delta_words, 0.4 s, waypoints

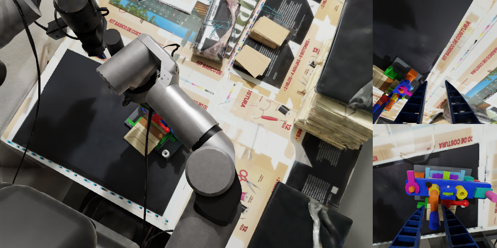R -112 806 230, 0 100 0, 81 0 -59, 32. L -240 783 395, 6 100 -7, -6 7 100, 32. Camera 971, 0 98 22, 100 0 0

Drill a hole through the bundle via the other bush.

R right 11 down 19 away 13 tipaway 0 open 1 L right 0 close 1
